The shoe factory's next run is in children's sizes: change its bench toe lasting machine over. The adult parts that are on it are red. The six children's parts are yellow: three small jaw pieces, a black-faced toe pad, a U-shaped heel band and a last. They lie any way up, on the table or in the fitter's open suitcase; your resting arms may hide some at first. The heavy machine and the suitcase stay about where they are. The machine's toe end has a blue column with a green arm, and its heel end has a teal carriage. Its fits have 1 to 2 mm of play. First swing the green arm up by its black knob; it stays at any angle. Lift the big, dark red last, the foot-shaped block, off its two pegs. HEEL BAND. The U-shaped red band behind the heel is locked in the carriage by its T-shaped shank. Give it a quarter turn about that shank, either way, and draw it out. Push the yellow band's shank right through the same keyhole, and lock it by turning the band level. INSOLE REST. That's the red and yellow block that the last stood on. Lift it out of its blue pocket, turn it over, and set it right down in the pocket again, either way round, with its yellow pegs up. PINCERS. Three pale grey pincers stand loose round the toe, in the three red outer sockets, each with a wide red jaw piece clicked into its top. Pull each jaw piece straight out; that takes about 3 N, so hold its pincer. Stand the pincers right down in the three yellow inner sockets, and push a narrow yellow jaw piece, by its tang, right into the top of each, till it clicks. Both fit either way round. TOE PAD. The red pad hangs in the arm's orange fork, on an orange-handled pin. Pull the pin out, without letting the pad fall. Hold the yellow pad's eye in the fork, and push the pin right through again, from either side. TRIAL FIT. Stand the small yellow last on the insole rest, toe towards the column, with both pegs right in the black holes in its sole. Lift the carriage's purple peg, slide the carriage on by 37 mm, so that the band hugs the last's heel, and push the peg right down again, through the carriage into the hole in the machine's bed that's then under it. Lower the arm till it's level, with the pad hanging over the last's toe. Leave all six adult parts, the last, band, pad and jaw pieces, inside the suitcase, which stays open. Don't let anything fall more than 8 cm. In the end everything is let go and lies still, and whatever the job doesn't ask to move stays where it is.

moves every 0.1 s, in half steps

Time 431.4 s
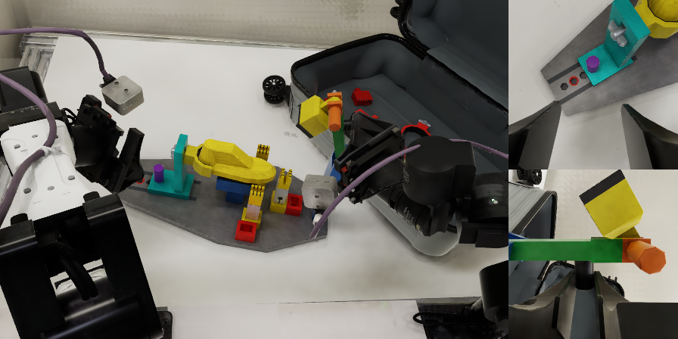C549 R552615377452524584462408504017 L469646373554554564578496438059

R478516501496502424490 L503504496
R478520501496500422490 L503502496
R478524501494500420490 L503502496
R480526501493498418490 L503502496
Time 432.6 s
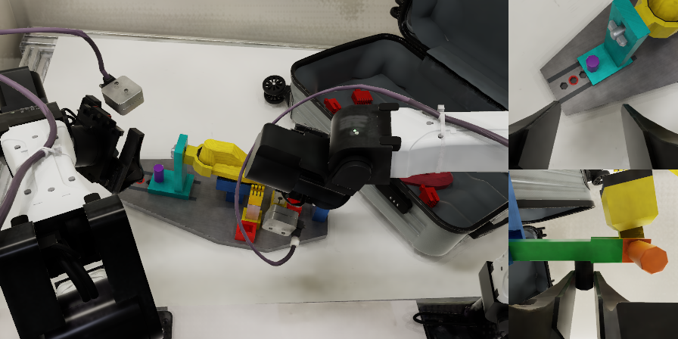C549 R537626379501562578402487512017 L469646373554554564578496438059

R488510498499496462490 L502504498
R488508498500496468490
R484504498501496476490
R480502499502496482490
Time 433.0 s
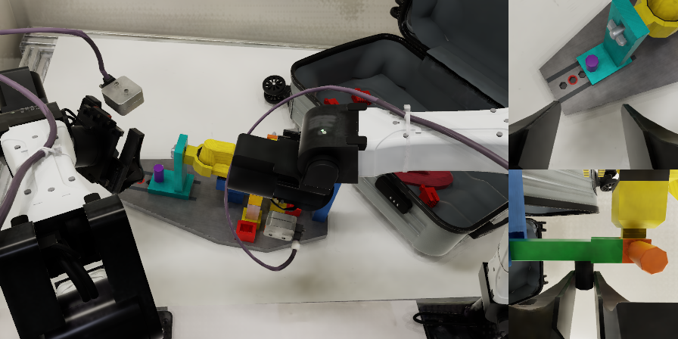C549 R536629379511563577401501513017 L469646373554554564578495438059

R479508497498494488490
R481514494496492488490
R481518492495490491490
R481524492492490489490
R481522492492490489490
R481522492492490489490
R489518495493494493490
R497514496492498497490
R498510498494498499490
R498506500496498499490
R496506499
R496506497
R496506497
R496506497
R496506497
R496506497
R496506497
R496506499
R498506498
R496506499
R496506497
R496506497
R496506497
R498504498
R498502500496498499524
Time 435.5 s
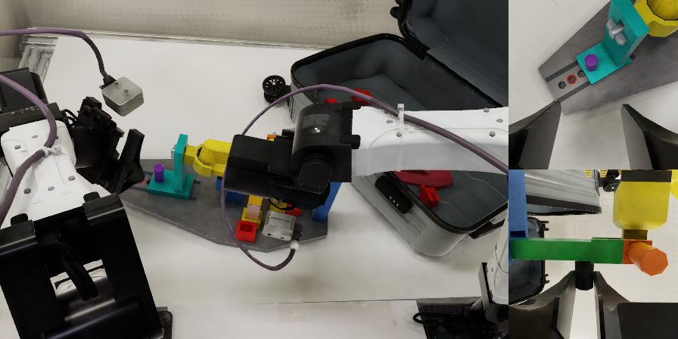C549 R536629379513563577401503514017 L469647373554554564578495438059

R500500500496498499524
R497502480496500499522
R506488467506506497500
R507482449510506497500
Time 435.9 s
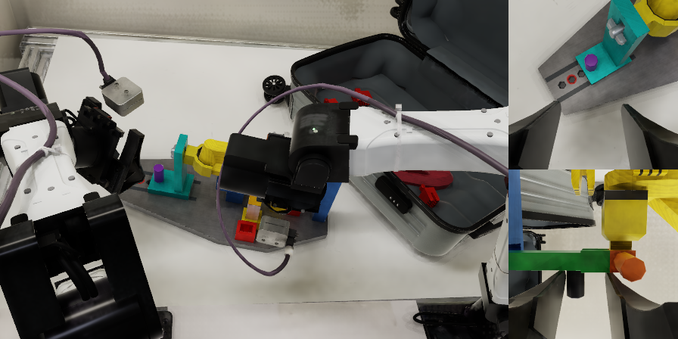C549 R533632377510569572401501513040 L469647373554554564578495438059

R511484430509506495500
R516482439511504492500
R519472461513504494500
R525468491515506494500
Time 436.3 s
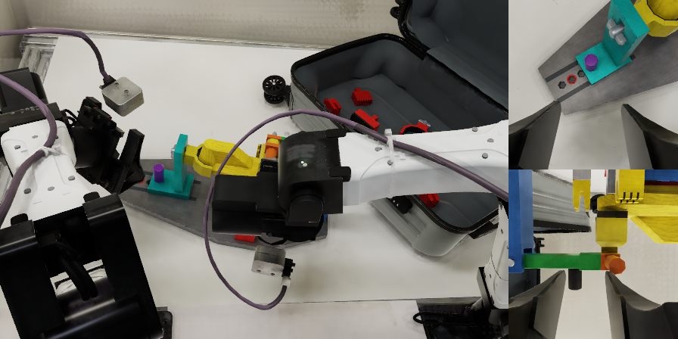C549 R531633365509570571401502511040 L469647373554554564578495438059

R527466505516506496500
R525466509518506496500
R523466509518504496500
R523466509518504496500
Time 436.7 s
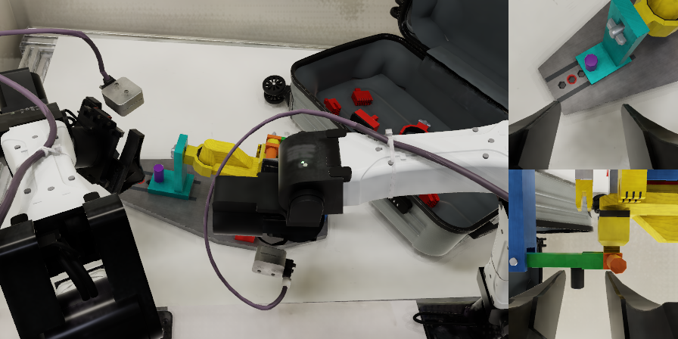C549 R532633365509570571401501512040 L469647373554554564578495438059

R523468509517504494500
R521468509515504494500
R515470508516502496500
R509472507514500498500
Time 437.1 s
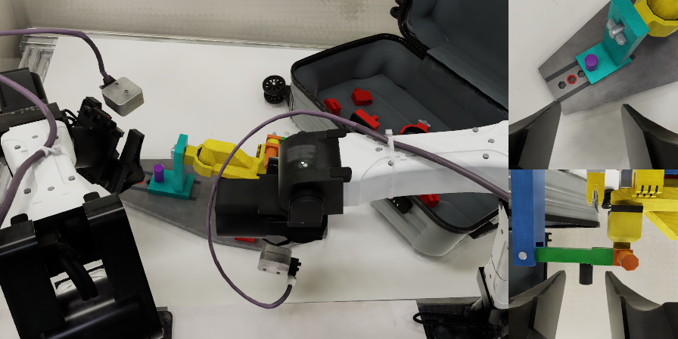C549 R534632366513568572401504514040 L469647373554554564578495438059

R501478506510498501500
R499484504506498501500
R499488504
R498492502
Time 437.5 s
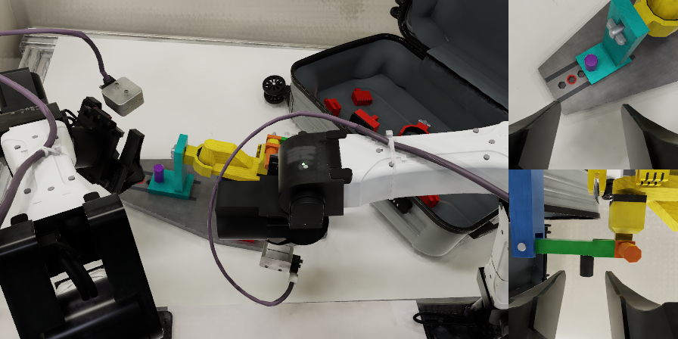C549 R534630366513564575401504514040 L469647373554554564578495438059

R498496500
hold
hold
hold
hold
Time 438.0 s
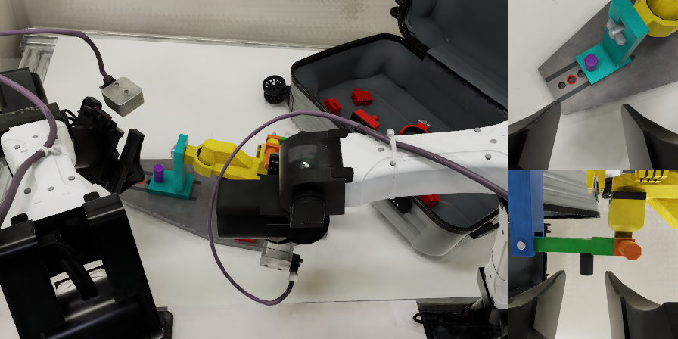C549 R534629366513564576401504514040 L469647373554554564578495438059

hold
hold
hold
hold
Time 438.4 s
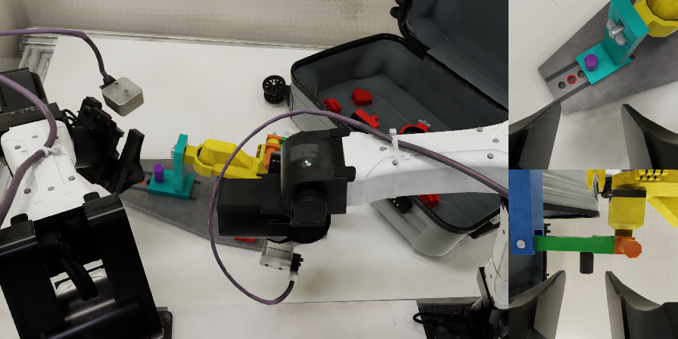C549 R534629366512564576401503513040 L469647373554554564578495438059

hold
hold
hold
hold
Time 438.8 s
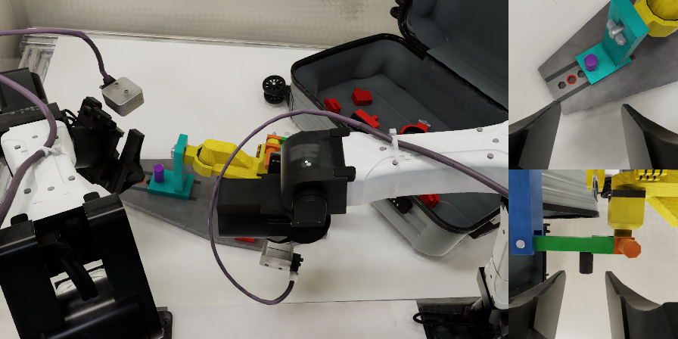C549 R534629366512564576401503513040 L469647373554554564578495438059

done
